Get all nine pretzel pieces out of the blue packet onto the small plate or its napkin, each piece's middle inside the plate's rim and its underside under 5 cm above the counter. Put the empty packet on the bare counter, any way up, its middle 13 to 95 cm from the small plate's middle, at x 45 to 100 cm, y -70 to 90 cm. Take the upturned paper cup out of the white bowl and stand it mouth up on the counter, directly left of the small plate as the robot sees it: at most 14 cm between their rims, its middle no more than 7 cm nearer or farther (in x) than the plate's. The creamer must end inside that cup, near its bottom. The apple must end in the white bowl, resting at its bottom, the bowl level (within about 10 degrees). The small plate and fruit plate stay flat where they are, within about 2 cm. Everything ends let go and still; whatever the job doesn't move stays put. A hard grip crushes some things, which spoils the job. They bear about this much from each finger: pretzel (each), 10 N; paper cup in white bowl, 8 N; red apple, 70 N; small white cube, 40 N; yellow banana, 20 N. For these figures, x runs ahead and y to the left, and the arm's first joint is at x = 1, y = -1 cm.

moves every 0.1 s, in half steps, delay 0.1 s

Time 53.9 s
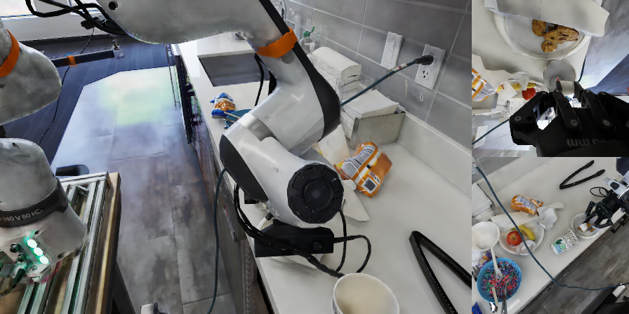C535 R518619384495567574400498495031e445482341

R498482508510498495490
R498482508509498496490
R497484505507498497490
R499488502
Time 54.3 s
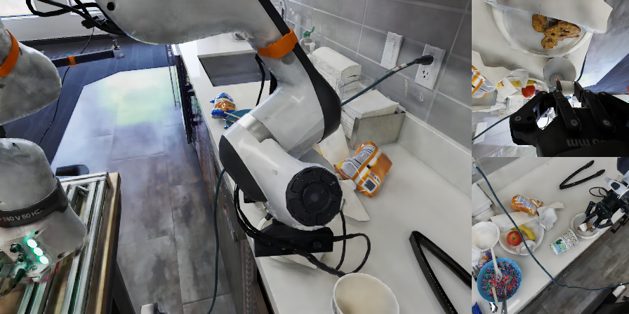C535 R517618384495565576400499495030e445482340

R501492503
R502494501
R500494500
R501494498
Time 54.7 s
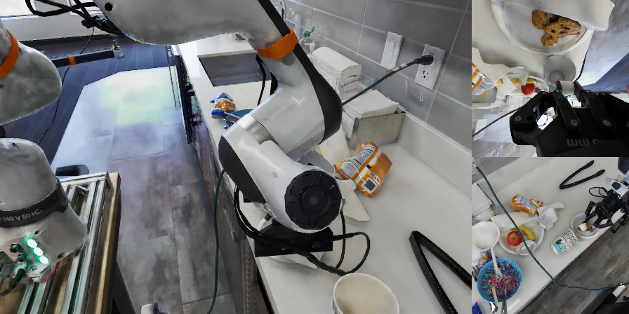C535 R517617385495564577400500494030e445482340

R501496498
hold
hold
hold
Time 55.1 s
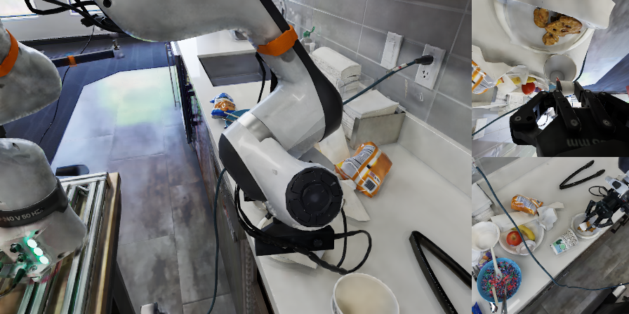C535 R518616385495564577400500494030e445482340

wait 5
R500528516
R503554530500496500490
R504558533
R510574538
